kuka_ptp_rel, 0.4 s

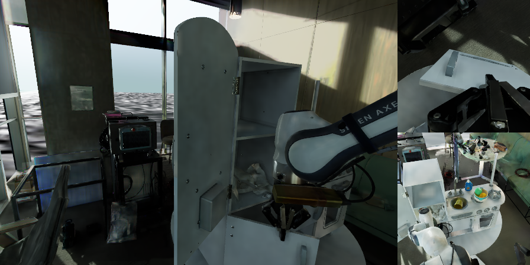R joints 4 -24 7 -155 5 129 42, 360 79 351, -3 2 -100, 57 82 0, 0. Camera 60 506 743, 86 -45 -22, -46 -89 3

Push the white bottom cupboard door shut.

PTP_REL {A1 -0.48, A2 0.52, A3 -4.10, A4 -1.53, A5 -2.03, A6 8.56, A7 -11.80}
